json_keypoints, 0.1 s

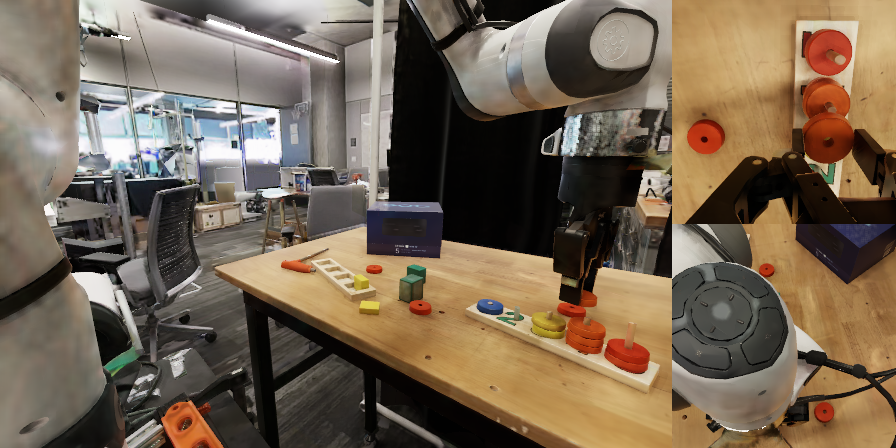R 537 -215 83, 0 1 -100, -100 8 1, 36. Camera 64 -299 254, 62 75 -21, 77 -64 -2
{"arm": {"points": [537.2, -216.6, 202.6, 564.6, -217.1, 82.4, 508.7, -212.7, 82.7]}}

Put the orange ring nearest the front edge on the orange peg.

{"arm": {"points": [531.9, -228.7, 202.6, 541.7, -229.1, 82.5, 521.4, -227.5, 82.6]}}
